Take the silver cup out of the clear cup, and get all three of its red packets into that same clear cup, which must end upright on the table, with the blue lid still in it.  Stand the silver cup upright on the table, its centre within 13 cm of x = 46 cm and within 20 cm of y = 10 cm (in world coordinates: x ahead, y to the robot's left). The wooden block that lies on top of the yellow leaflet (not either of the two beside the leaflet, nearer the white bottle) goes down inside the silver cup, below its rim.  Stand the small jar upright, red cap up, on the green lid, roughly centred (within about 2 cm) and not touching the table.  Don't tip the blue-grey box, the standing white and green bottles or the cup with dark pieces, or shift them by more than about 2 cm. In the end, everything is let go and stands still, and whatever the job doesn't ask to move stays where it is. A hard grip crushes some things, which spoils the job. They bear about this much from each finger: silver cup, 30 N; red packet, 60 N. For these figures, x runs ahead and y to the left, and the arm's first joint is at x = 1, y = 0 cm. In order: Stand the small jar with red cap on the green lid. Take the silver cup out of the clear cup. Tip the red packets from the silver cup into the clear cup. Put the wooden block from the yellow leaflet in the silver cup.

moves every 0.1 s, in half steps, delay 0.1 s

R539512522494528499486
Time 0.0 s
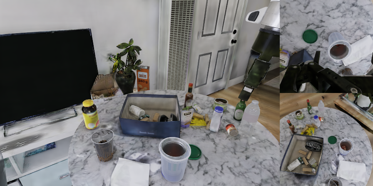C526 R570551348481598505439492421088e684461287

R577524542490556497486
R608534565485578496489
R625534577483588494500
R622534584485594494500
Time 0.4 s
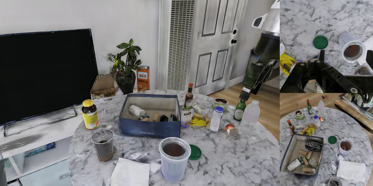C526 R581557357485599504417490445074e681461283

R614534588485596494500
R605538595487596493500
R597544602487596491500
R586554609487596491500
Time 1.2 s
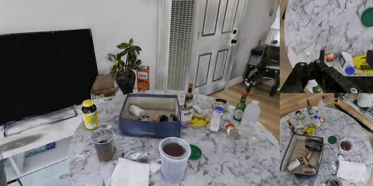C526 R610571387494600503409493540074e662456289

R537594623493594487500
R525606620493594487500
R516614615495596488500
R505626606497596488500
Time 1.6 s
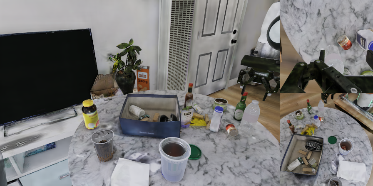C526 R616583401500600501433499574074e652453307

R499632601497596488500
R487634588499592490500
R480632581501588492500
R481608564501570494500
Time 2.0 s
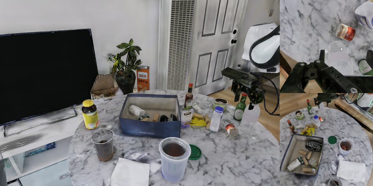C526 R617601413506600499475502597074e646457332

R485584552501556494500
R490548537502534496500
R493522527504520496500
R494504519504510498500
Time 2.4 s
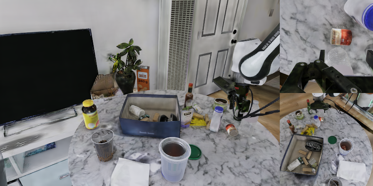C526 R615614419508600496501504600074e643463347

R498496514504506498500
R499494510
R501496508
R501496506
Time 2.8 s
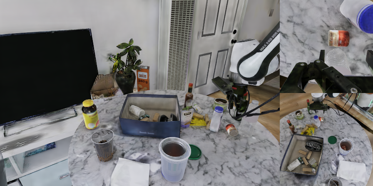C526 R614614420508600497504503600074e642464349

R500498504
hold
hold
hold
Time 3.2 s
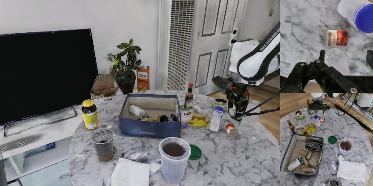C526 R614614421509600498505502600074e642464349

hold
R504546496502500500500
R507592491504502500500
R507616489
R507624487
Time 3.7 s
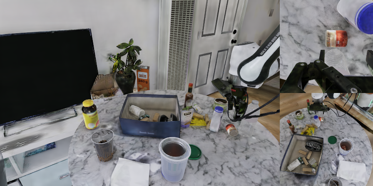C526 R615619421510600499505500600074e641467352

R505604491
R504582502
R501558508
R499544508
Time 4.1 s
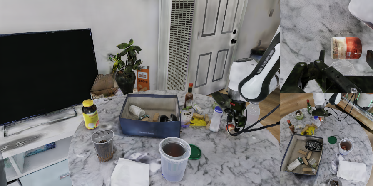C526 R617635418510600499506501600074e637475361

R499530506
R498522504
R498512502
R496506502
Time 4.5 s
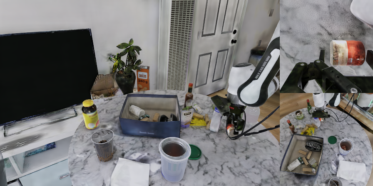C526 R617640419510600499506501600074e635478364

R496504502
R496502502
R498504502
hold
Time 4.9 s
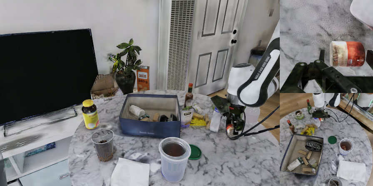C526 R617640419509600499506500600074e635478364

hold
hold
hold
hold
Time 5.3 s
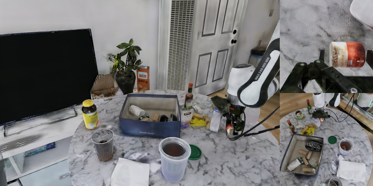C526 R617640419509600499506500600074e635479365

hold
R500498500500502500460
R500498500500502500460
R500498500500500500460
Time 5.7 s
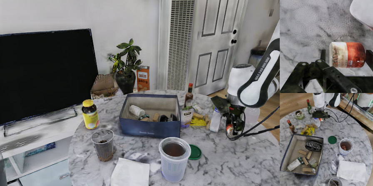C526 R617640419509600499506500600062e635479365

R500498500500500500460
R500498500500500500460
R500498500500500500460
R500498500500500500460
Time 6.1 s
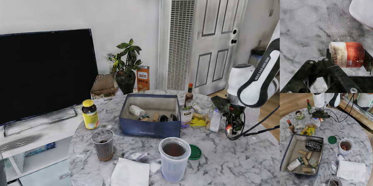C526 R617640419509600500506500600054e635478364

R500500498
R500498500
R500498500
R500498500
R498470498
R496440498
R492404499
R491376491
R492356483
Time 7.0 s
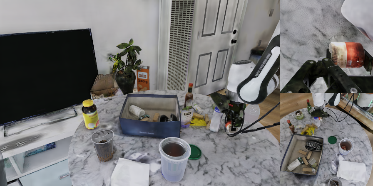C526 R615632422509600502507498600054e637474360

R493346477
R494348464494492501490
R493352454494486501490
R484382423494472503490
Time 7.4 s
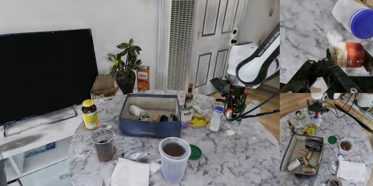C526 R612612422509600502506498600054e640464346

R475408398494458503490
R466464367494442501490
R460506349494432501490
R460554351496426500490
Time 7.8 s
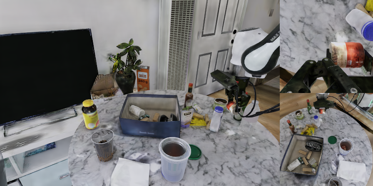C526 R606603408509600502482499598054e642458335

R462586367498424502490
R472614392500422500490
R477636414498422500490
R481642440496432500490
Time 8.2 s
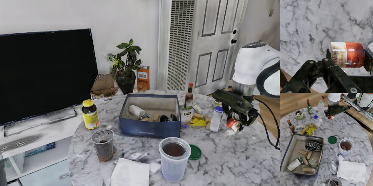C526 R600617390507599507444499583054e638460336

R486644459496442500490
R490622481496460500490
R490598497498474498490
R489568507500486498490
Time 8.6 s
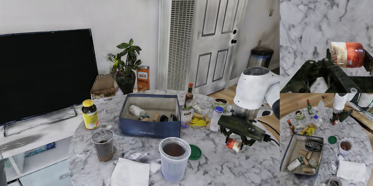C526 R600634383506600506426500567054e628468348

R489544511502494500490
R491524511
R495512509
R497506506
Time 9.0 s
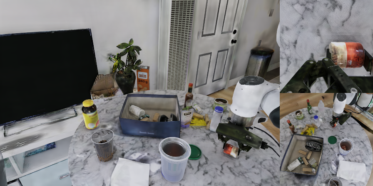C526 R599639384506600507424500565054e622473351

R498502504
R498502502500498500521
R498502502500498500521
R498502502500500500521
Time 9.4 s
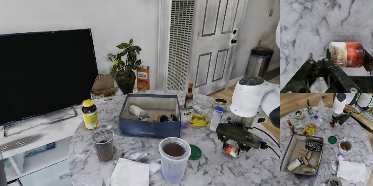C526 R598640384506600507424500565057e622474352

R498502502500500500514
R500504500500500500505
hold
hold
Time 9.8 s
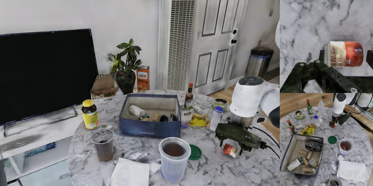C526 R598640385506600507424500565075e621474352

hold
hold
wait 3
R500466498498496498500
R500434498496494496500
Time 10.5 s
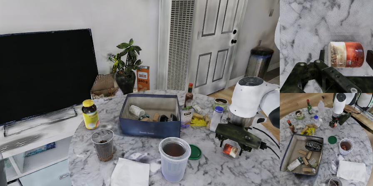C526 R598640385506600507424500565074e622474352

R506420497487478489489
R518412498480464484489
R529428491469444477492
R532448482461432472500
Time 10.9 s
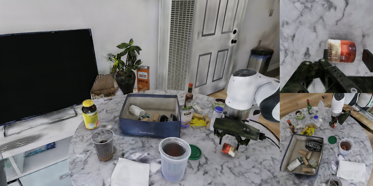C526 R596632385510599500416509553063e631469351

R526466481451426473500
R514480484445424474500
R507488487439424478500
R501496488434426483500
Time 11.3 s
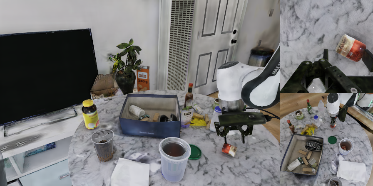C526 R600627384526596488406528520063e634468351

R497502486428428488500
R495502487425432492500
R493502487419434495500
R491500487415438497500
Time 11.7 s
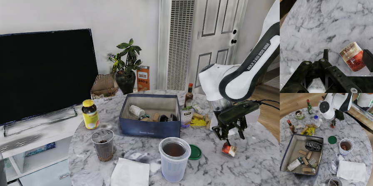C526 R602627384545584471412536469063e631476360

R489498487414442501500
R485498488410446504500
R485506488418456505500
R483516488426462506500
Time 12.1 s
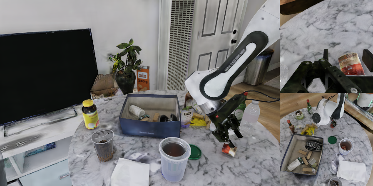C526 R603628384558569457427520434063e628488369

R483536488444476506500
R483550490460484504500
R487552493474490503500
R493548495482492502500
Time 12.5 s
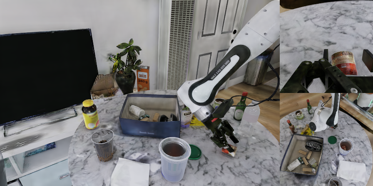C526 R601635382561562450433506426063e625499376

R496530496486494501500
R494514499488496501500
R494500501490496503500
R494490501492496503500
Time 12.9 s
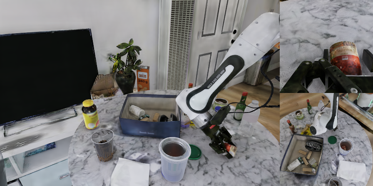C526 R601642382562560449434504425063e623507378

R496486500492496503500
R496484498492498503500
R496484498492498503500
R498484496490498503500
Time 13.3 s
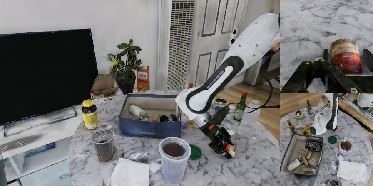C526 R601642382562560449434503425063e623507378

R498484496492498501500
R497486494494500501500
R495488492
R495492492
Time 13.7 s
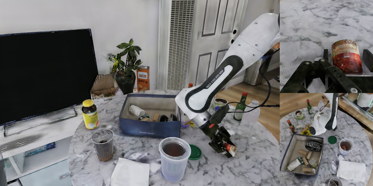C526 R601641383562559449436501423063e622507378

R498494496
R500494498
R500496500
hold
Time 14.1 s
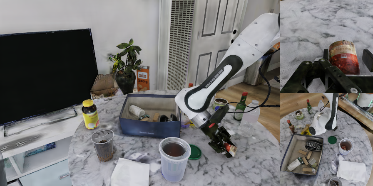C526 R600641382562559448435500424063e622507378

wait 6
R499502508
R496502519500498500500
R496502519500498500460
R498504516500498500460
R499506512500498500460
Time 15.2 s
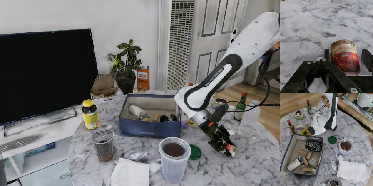C526 R600640383562559448435500424055e622507378

R499508508500498500460
R499508508500498498460
R499508508500498498460
R499508506500498498460
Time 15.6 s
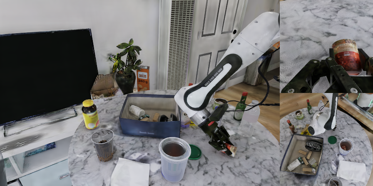C526 R600640384562559448436500424045e622507378

R498508504
R500508502
R500508502
R500508502
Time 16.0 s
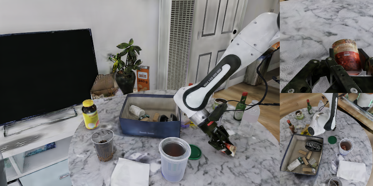C526 R600640384563558448436500423045e621508378

R500478502507500505490
R500448502511502511490
R498410502529502525490
R498374500544504538490
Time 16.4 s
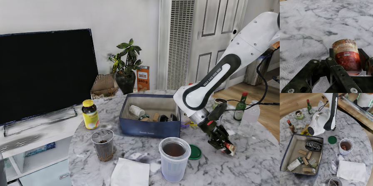C526 R598638386560562450436500423045e624501375

R495350492559508548490
R498338484570510553490
R483370476576514554490
R473408471576514556490
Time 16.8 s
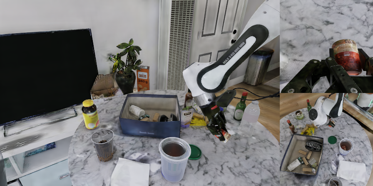C526 R590620391537588471433503426045e632479362

R450466469574516556490
R433510473573518559490
R434532485564516551490
R443538476545514545490
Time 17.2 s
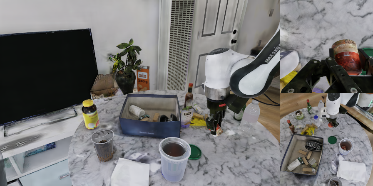C526 R578619391509599508428512432045e634466347

R444530480530512539490
R446522484522512534490
R456522485517510530490
R458522480513508525490
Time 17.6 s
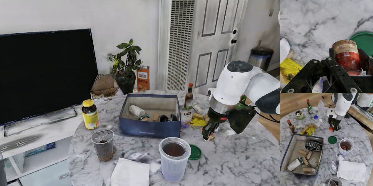C526 R571623391494597525424511436045e627468347

R462526480513508525490
R456528487511508527490e486530536
R461522492507508525490e500526538
R456534499515510531490
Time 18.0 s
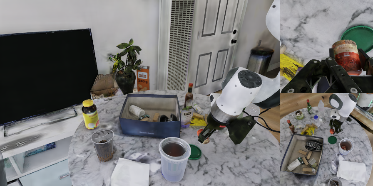C526 R567626390485593533423510436045e622471349

R452530499516510533490
R445544490518510536490
R440554486518510536490
R458556480509508527490
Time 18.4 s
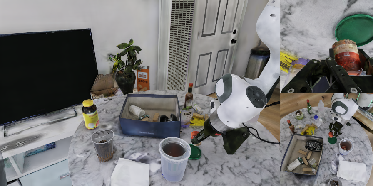C526 R558632393471584546421506440045e622477356

R476552478502506518490e510548557
R492538481497504510490e521536550
R502522486495504507490
R507510487494502505490
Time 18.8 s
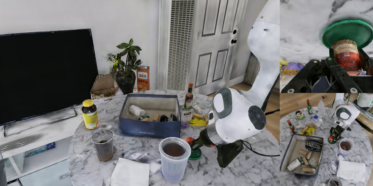C526 R555639392467580550419503441045e621483362

R507500487494500503490
R506498483
R506498479
R506498479
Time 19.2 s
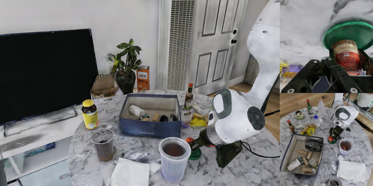C526 R555640393466580549419502442045e622485364

R508498481
R510498485
R509498489
R507498493
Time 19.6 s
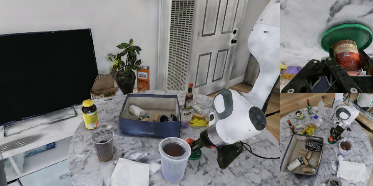C526 R555640391466581548419500442045e623485365

R506498495
R506498495
R506498495
R504498498
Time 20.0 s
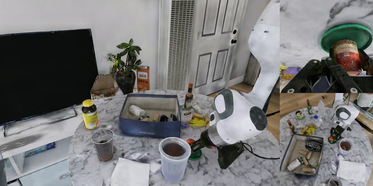C526 R555640391466581548419500442045e623485365

R502498500
R502498502
hold
R500498504
